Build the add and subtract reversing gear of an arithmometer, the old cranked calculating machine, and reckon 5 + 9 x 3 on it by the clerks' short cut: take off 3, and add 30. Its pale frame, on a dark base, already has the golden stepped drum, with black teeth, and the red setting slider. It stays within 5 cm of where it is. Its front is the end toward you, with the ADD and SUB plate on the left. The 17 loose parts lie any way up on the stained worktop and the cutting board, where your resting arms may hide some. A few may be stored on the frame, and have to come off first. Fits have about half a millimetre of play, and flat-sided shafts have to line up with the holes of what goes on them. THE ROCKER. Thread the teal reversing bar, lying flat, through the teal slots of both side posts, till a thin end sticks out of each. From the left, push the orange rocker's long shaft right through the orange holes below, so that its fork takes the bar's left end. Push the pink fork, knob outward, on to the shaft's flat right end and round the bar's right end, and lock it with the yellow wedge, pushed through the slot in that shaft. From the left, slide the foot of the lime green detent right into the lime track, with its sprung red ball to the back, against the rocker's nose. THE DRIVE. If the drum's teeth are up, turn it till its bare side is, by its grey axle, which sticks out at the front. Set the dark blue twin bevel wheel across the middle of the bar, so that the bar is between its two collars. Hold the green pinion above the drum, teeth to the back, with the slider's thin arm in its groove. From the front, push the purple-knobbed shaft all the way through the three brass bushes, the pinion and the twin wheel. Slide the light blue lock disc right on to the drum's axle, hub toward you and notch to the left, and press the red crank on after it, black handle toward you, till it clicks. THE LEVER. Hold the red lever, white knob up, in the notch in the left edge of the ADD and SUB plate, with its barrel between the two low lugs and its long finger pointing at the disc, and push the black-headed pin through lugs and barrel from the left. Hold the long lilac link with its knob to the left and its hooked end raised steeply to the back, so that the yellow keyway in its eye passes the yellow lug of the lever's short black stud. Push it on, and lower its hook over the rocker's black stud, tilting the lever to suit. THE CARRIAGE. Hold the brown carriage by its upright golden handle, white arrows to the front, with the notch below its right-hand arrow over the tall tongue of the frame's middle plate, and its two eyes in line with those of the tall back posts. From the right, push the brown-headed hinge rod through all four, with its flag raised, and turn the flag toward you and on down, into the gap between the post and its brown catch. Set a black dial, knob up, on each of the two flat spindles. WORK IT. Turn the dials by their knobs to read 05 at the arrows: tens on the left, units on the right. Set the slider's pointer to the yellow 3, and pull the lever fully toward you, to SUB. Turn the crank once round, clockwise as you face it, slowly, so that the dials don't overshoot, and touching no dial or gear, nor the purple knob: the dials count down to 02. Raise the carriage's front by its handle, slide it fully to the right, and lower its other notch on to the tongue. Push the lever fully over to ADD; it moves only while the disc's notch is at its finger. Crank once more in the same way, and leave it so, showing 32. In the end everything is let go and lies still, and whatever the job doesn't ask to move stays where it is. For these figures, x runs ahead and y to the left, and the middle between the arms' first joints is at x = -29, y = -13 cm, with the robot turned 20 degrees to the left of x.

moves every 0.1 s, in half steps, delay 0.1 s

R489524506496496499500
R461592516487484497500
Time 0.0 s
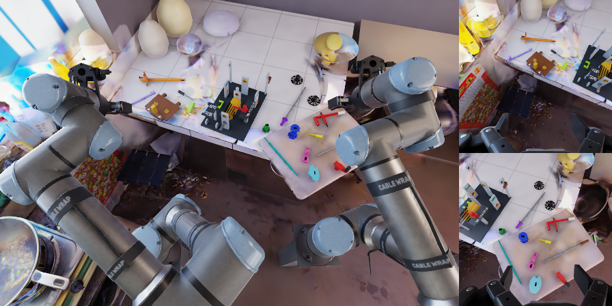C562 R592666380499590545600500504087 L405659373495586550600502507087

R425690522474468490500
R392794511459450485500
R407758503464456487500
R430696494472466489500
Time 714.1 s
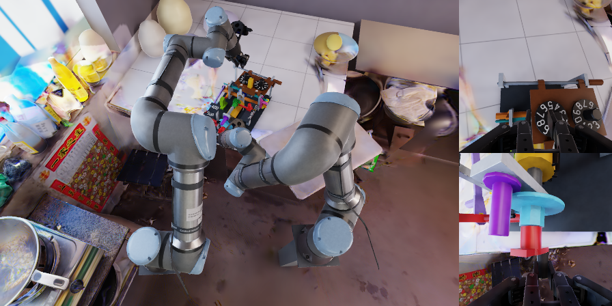C562 R481760405466583545578551464017 L510709475529593524584487447027

L519492461496498510500
L519492461496498510500
L518492462496498510500
L518492462496498510500
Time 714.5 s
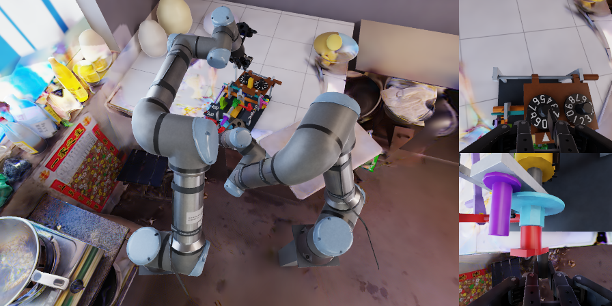C562 R481760405466583545578551464017 L512708470525594523585490448027

L518492462496498510500
L518492462495498509500
L515494471498498506500
L514496472498498506500
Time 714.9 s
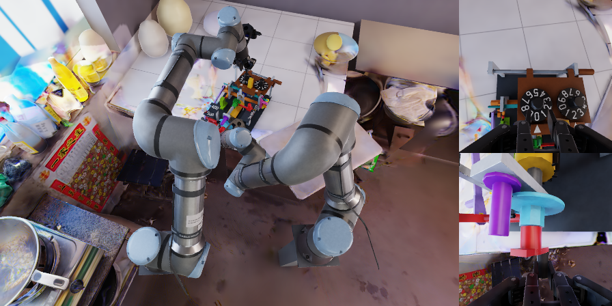C562 R481760405466583545578551464017 L514706466521595521586493449027

L513496474498498506500
L513496477498498506500
L513496477498498506500
L511496478498498506500
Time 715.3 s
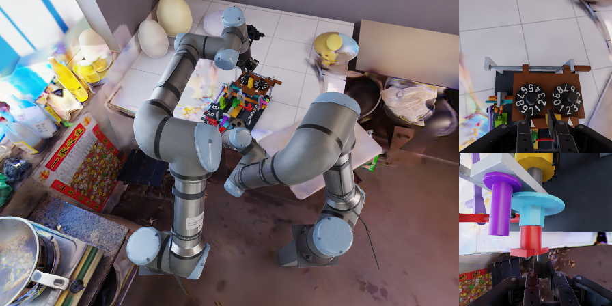C562 R481760405466583545578551464017 L516706463518596521586495450027

L510496480
L509498481498500506500
L507498483
L507498483
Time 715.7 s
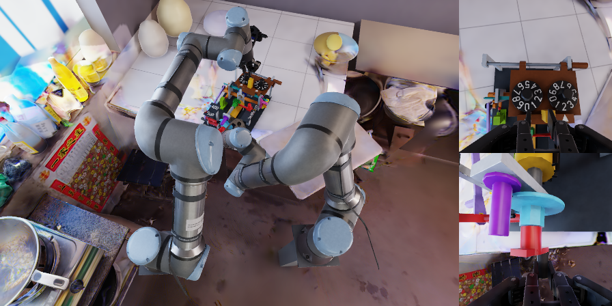C562 R481760405466583545578551464017 L517705460516597520587496450027

L508498485499500504500
L506498487
L506498487
L505498488
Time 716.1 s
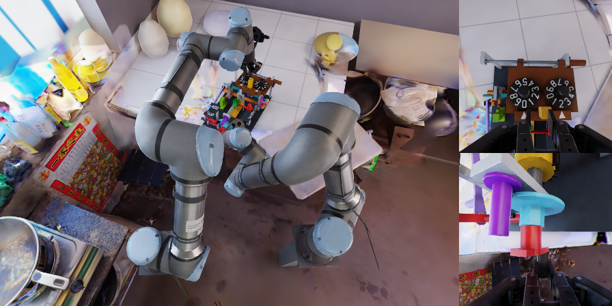C562 R481760405466583545578551464017 L518704458514597520587498450027

L505500491499498501500
L504500493
L504500493
L504500493499500501500
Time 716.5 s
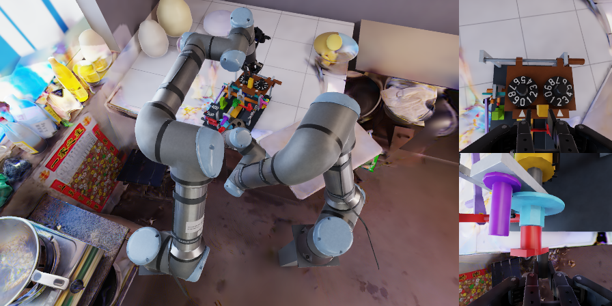C562 R481760405466583545578551464017 L519704457513597520587498451027

L504500493
L504500493
L504500493497500503500
L504500493
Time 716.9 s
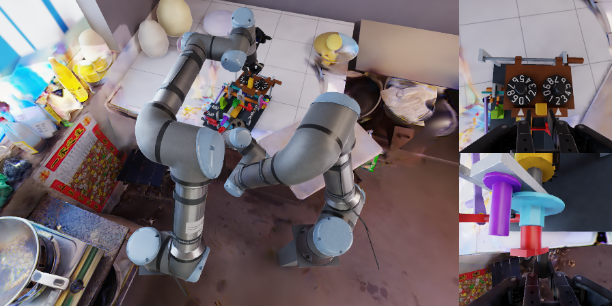C562 R481760405466583545578551464017 L519704456512597519587499451027

L504500493
L504498496
L504500496
L504500496
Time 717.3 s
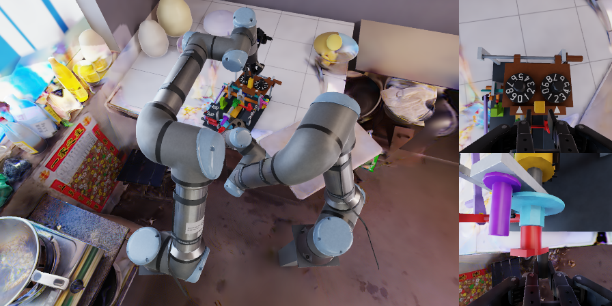C562 R481760405466583545578551464017 L519704455511598519587499451027

L503500497
hold
hold
hold
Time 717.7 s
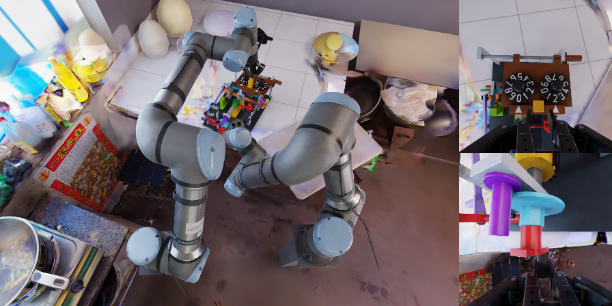C562 R481760405466583545578551464017 L520704454511598519587499451027

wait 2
L501510501
L503520503501500501500
L503528505
L503532505
L503536505
L503534505501498501500
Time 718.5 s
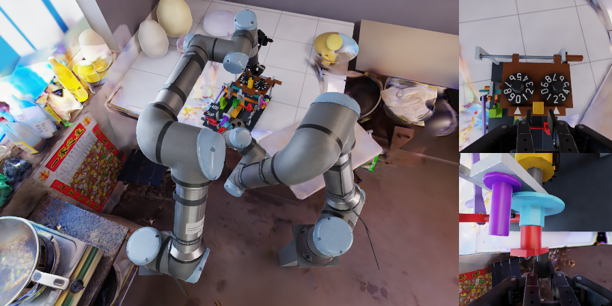C562 R481760405466583545578551464017 L520705455511598519587500451027

L503532505
L503530505
L502528504
L502526504
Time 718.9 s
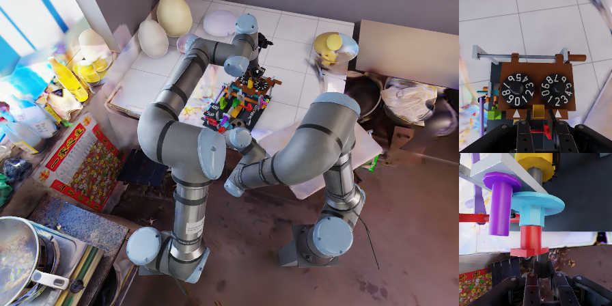C562 R481760405466583545578551464017 L521709455511597520587500452027

L503524503
L503522503
L503520503
L500518503
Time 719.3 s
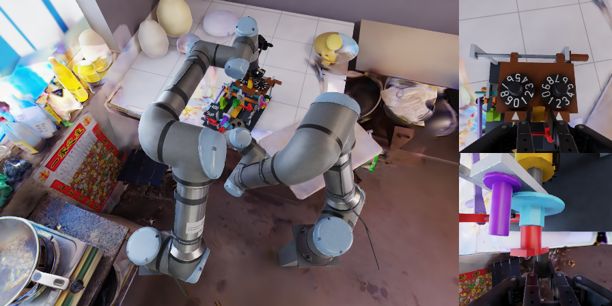C562 R481760405466583545578551464017 L521711456511597520588500452027

L500516503
L500514503
L500514503
L500514503
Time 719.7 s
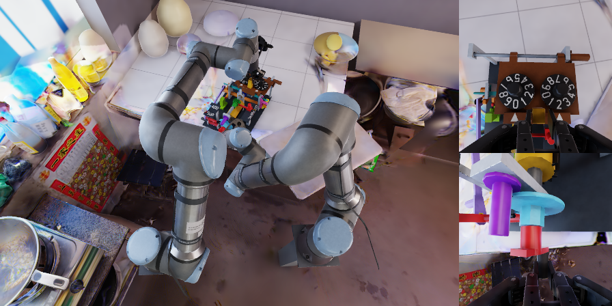C562 R481760405466583545578551464017 L521713456511597520588500452027

L500514503
L500514503
L500514503
L500514503
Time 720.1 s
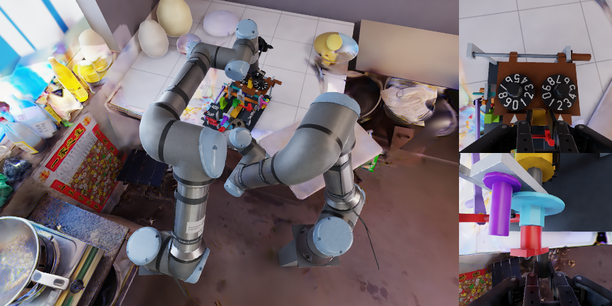C562 R481760405466583545578551464017 L521714456511597520588500452027

L500514503
L501514501
L501512501
L501512501
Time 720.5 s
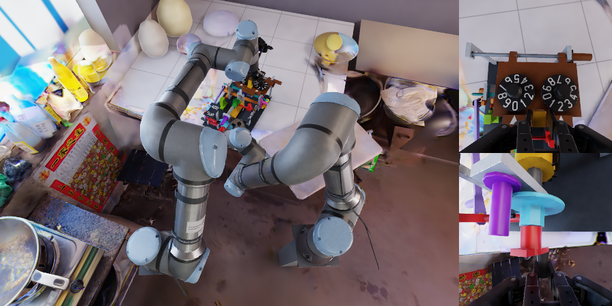C562 R481760405466583545578551464017 L521715456511597520588500452027

L501510501
L499510501
L499508501501500499473
L499506501501500499473
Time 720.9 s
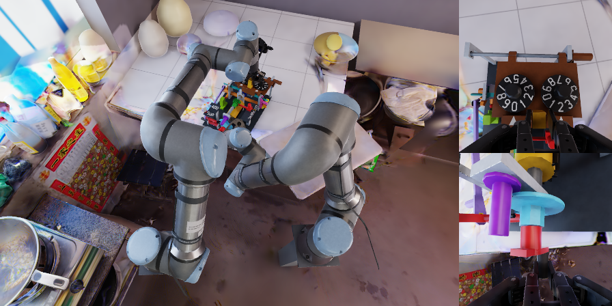C562 R481760405466583545578551464017 L521716456511597520588500452027

L499506501500500500473
hold
L503500500500500500481
L501500499500500500481
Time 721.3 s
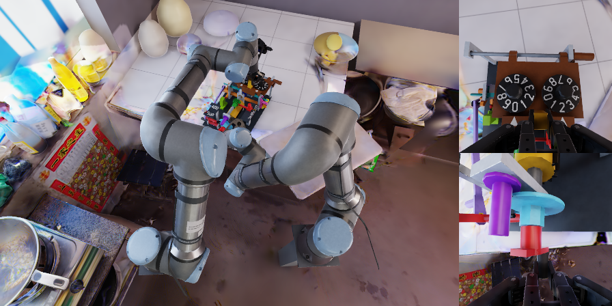C562 R481760405466583545578551464017 L521716457511597520588500452019

L501500499500500500481
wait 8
L503502500501500499490
L503504497504500498490
L503506497507500495490
L503506497507500495490
L503506497507500495490
L503506497507500495490
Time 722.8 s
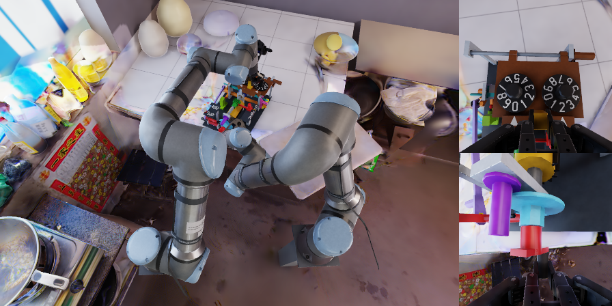C562 R481760405466583545578551464017 L521717456511597522588501452019

L503506497507500495490
L503506497507500495490
L504504498505502497490
L504504498505502497490
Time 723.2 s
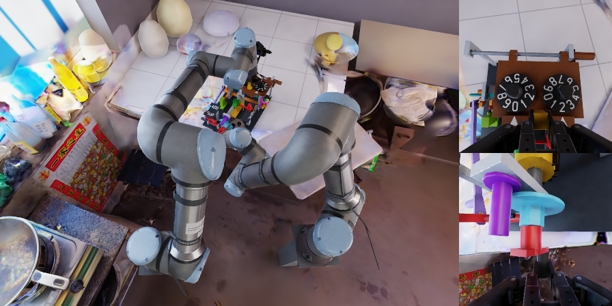C562 R481760405466583545578551464017 L521718456513596525588501452019

L504504498505502494490
L504504498505502494490
L504504498505500494490
L501506499507500495490
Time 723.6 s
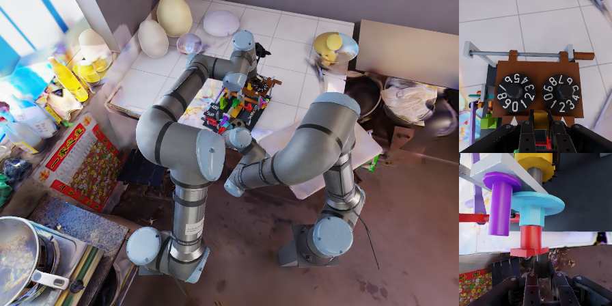C562 R481760405466583545578551464017 L521719456514595527588501452019

L501506499505500497490
L503508497505500497490
L501510496505500497490
L501510496
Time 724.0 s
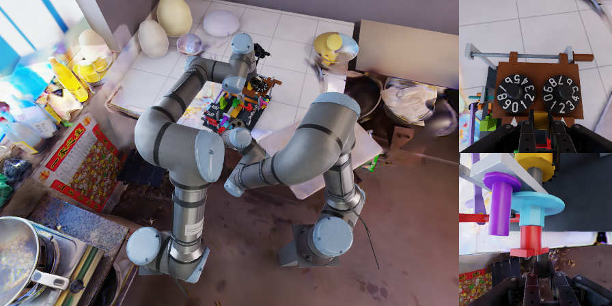C562 R481760405466583545578551464017 L521719456515594530588501452019

L501510496
L501508496
L503502497
hold
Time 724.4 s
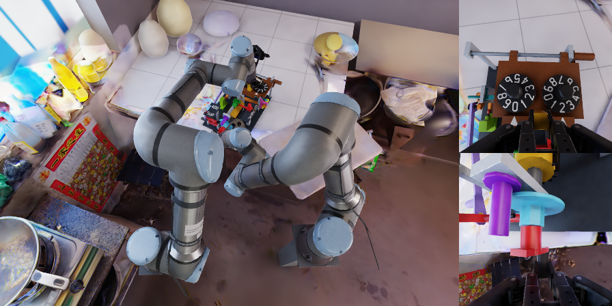C562 R481760405466583545578551464017 L521720455516594531588501452019

hold
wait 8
R500502500499502501490 L503498500
R500502500499504501490 L503496500
R500502500496506502490 L503496500501502499514
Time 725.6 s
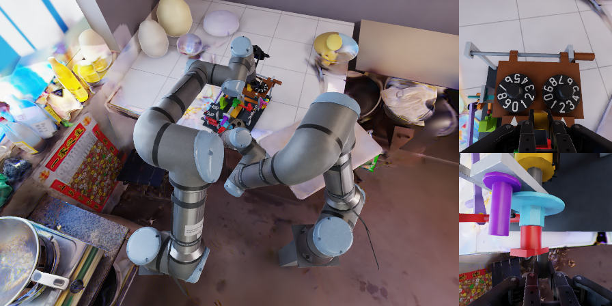C562 R481760405466583545578551464017 L521720455516594531588501452019

R500502500496508502490 L503496500501502499510
R500502500496508502490 L500486497501502499510
R500500500496508502490 L500476494501502499510
R499500499496506502490 L494468492
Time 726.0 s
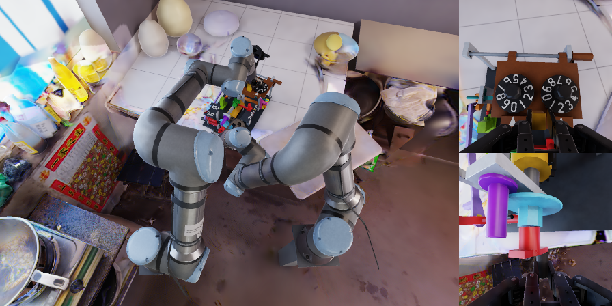C562 R481761405467583545576552461017 L521720455517593531588501452027

L491464489
L489460488
L489458488
L488456487
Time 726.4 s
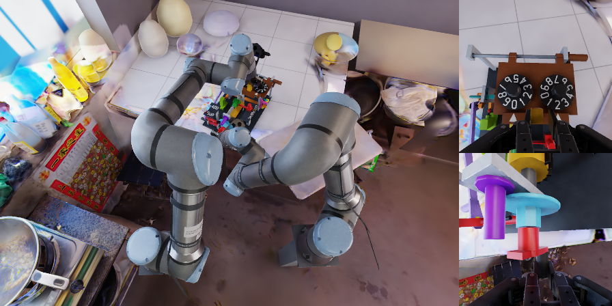C562 R481761405467583544575551458017 L521716454517593532587501451029

L487454488
L478462486501512499500
L469470486504522498500
L464480487504530498500
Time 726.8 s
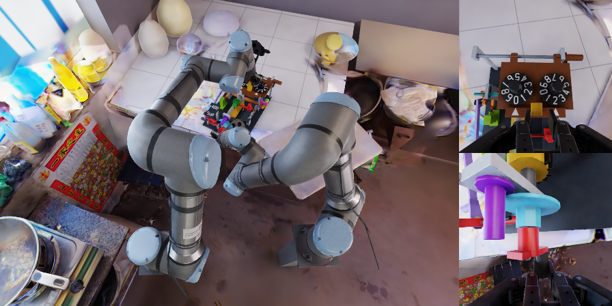C562 R481761405468583544575551458017 L520711452517593531587501450029

L458490484504536498500
L455494484505540497500
L455496484505540497500
L455498484508542497500
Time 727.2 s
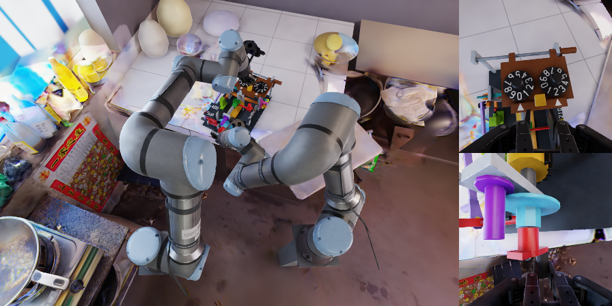C562 R481761405468583544575551458017 L516710450522593530580501440029

L455498484508544497500
L455500484508542497500
L455500484508542497500
L452500484507544498500
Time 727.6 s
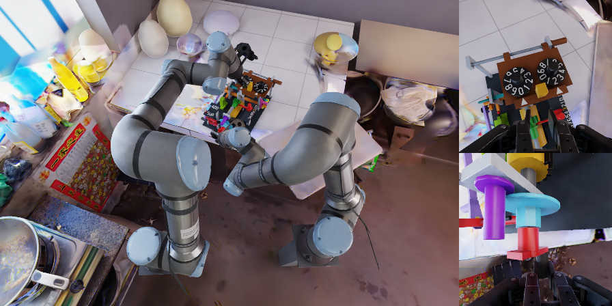C562 R481761405468584544575551458017 L510710448529591528566502425029

L455500484507542498500
L455500484505542497500
L454500483505544497500
L455500484505542497500
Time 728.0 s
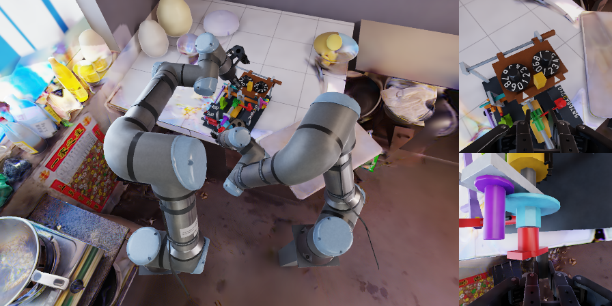C562 R481761405468584544575551458017 L506710446534591525554503416029

L454500483507542495500
L454500483508542497500
L455500484508542497500
L454500483507542498500
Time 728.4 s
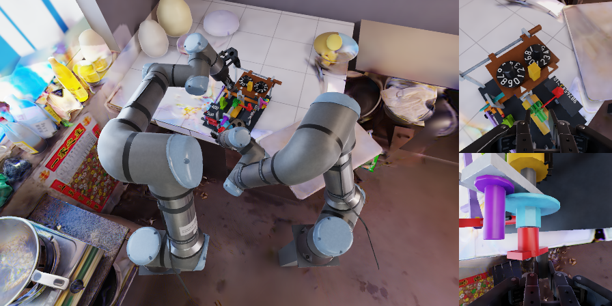C562 R481761405468584544575551458017 L501710444540589520536505407029

L454500483505544497500
L455500484505542497500
L454500483505542497500
L452498484507544495500
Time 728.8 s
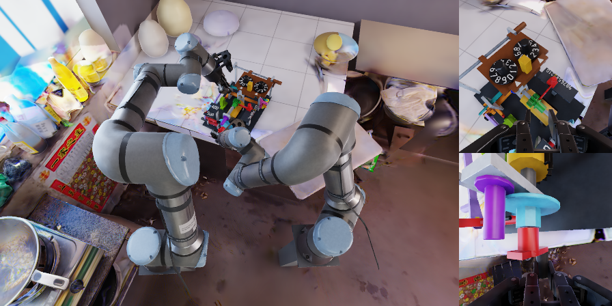C562 R481761405468584544575551458016 L496710441545588515519507402029

L455496484508542497500
L454496486508542497500
L452496484508542497500
L455496484508542497500
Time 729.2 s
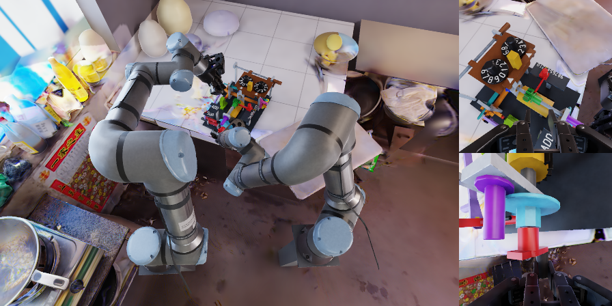C562 R481761405468584544575551458016 L491711439548587509501509400029

L452496484508542497500
L452498484507544495500
L455498484505542497500
L454502486505540497500
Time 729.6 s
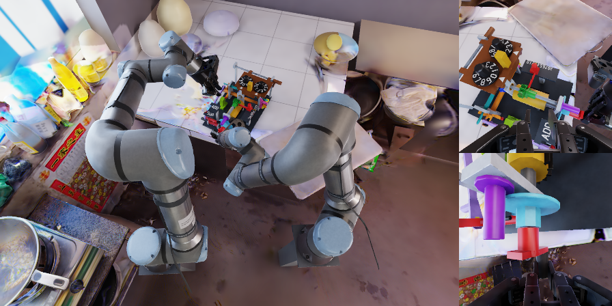C562 R481761405468584544575551458016 L485710437550586503483513402029

L452504484505540497500
L452506484505540497500
L460504488505532497500
L461510487504526498500
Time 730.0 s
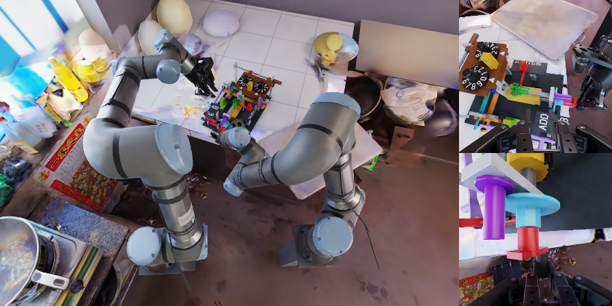C562 R481761405468584544575551458016 L480711435551586496467515407029

L460514488504520498500
L458518487503516500500
L458520487503514500500
L459522485501512499500
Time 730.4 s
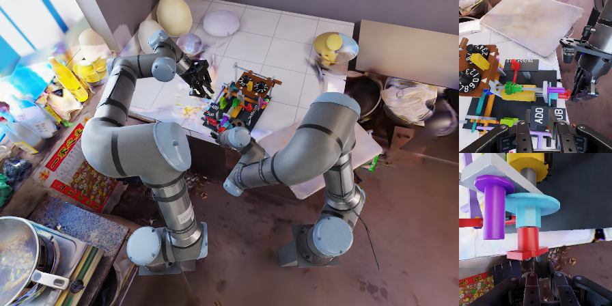C562 R481761405468584544575551458016 L476712433551585492458517411029

L464522487501512499500
L465520488500510500500
L467518489500510500500
L471518490500508500500
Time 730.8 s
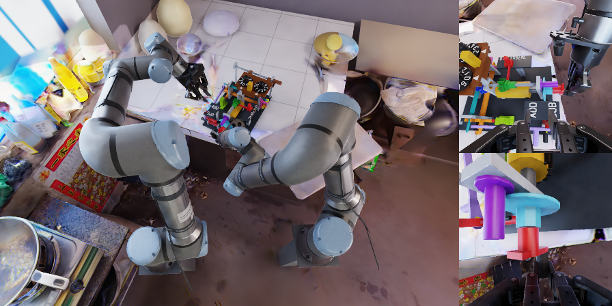C562 R481761405468584544575551458016 L472714432551585490454518413029

L473518492
L477516493
L478516494
L481514494
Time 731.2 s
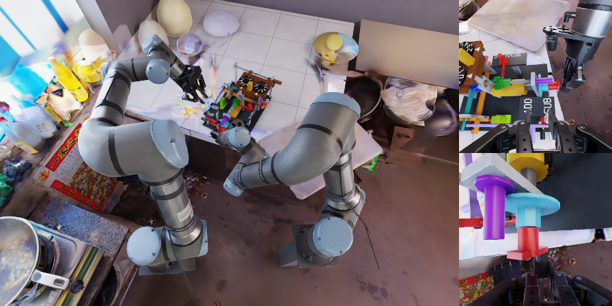C562 R481761405468584544575551458016 L469716431551585489452518414029

L483514495
L484512497
L484510497
L486510498
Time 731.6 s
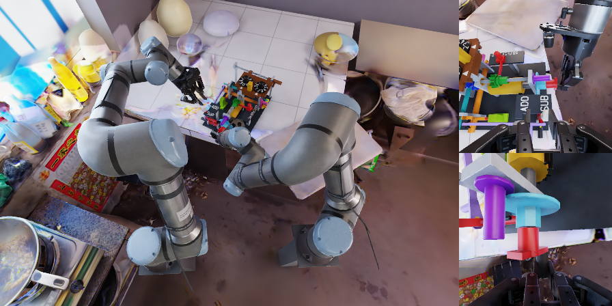C562 R481761405468584544575551458016 L468717430551585489451518414029

L487508497
L489506498
L489506498
L489504498
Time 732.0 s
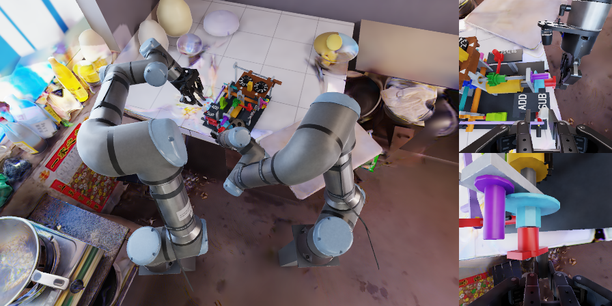C562 R481761405468584544575551458016 L467719430551585489451518414029

L489504498
L489504498
L489504498
L489504498
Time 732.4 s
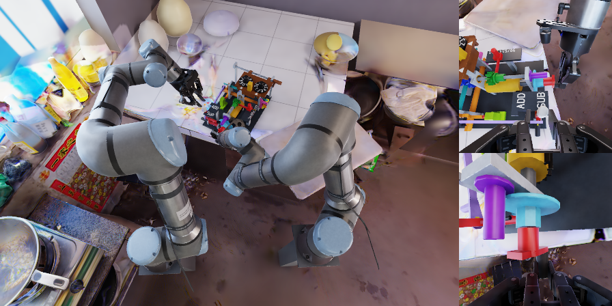C562 R481761405468584544575551458016 L466719429551585489451518414029

L490504499
L490504499
L490504499
L490504499
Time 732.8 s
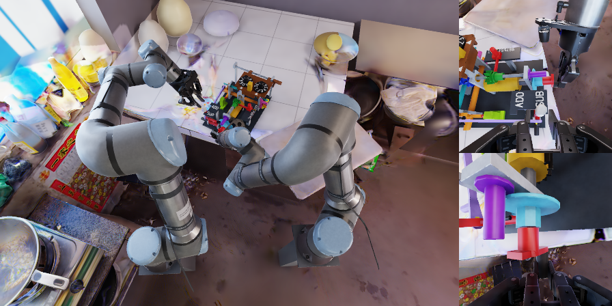C562 R481761405468584544575551458016 L465720429551585489451518414029

L493504499
L493502499
L494500500
L494500500
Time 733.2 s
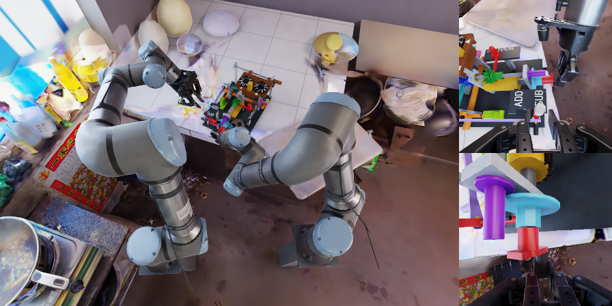C562 R481761405468584544575551458016 L464720429551585489451518414029

L494498500
L494500500
L497500500
hold
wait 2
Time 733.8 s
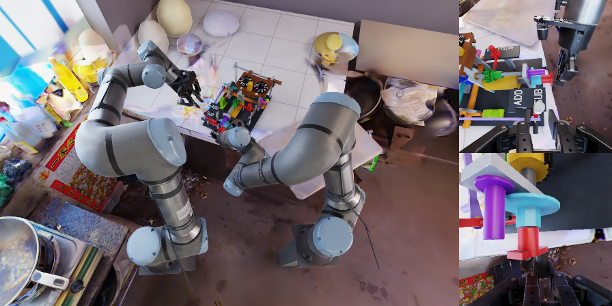C562 R481761405468584544575551458016 L464720429551585489452518414029

hold
L504506498
L507514498
L510518498
L513522498
L513524498500498500500
L513524498
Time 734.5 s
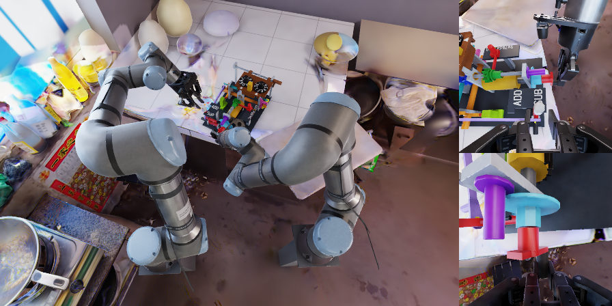C562 R481761405468584544575551458016 L464722429551585489452518414029

L511522499
L508518499
L508516499
L508516499
